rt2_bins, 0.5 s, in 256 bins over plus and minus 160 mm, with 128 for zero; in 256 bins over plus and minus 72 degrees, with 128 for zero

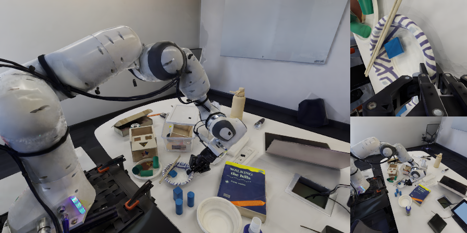R 471 -70 22, -57 40 -71, 59 -41 -70, 15. Camera -11 -470 647, 62 64 -45, 71 -71 -2

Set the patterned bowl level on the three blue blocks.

0 126 130 128 130 131 128 209
